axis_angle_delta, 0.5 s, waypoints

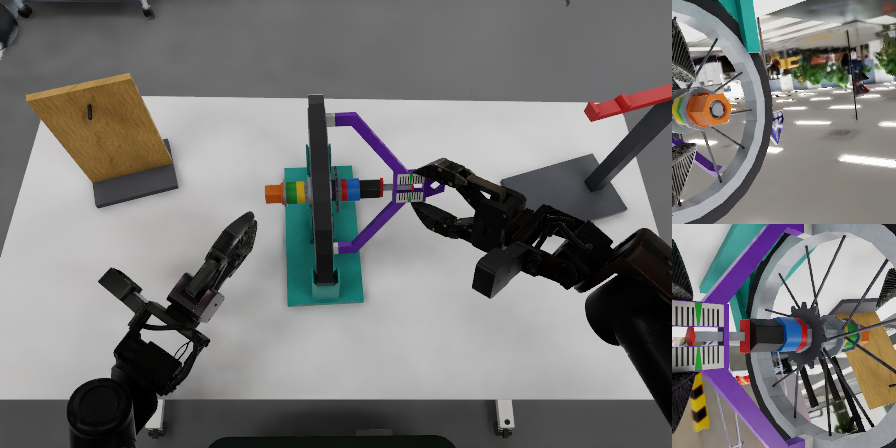R 550 -110 163, 57 75 -34, 47 5 88, 54. L 489 138 153, 82 -54 17, -21 -1 98, 47. Camera 154 26 861, 43 -2 -90, 1 -100 3

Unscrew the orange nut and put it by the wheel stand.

right position: -0.9 -4.5 -0.8; rotation: 0.17 0.88 -0.45 5.0; gripper: 1.3
left position: 0.0 0.0 0.0; rotation: -0.59 0.53 -0.60 0.1; gripper: 4.9
